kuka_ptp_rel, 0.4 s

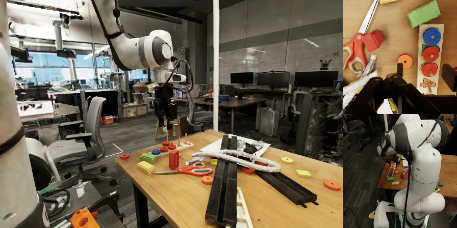R joints 3 6 23 -135 -6 140 36, 455 220 132, -1 -3 -100, 8 100 -3, 55. Camera 76 -304 319, 60 77 -21, 78 -62 -3

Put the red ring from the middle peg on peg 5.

PTP_REL {A1 0.49, A2 6.63, A3 -0.41, A4 5.02, A5 -3.04, A6 1.22, A7 2.17}
GRIP(55.7)
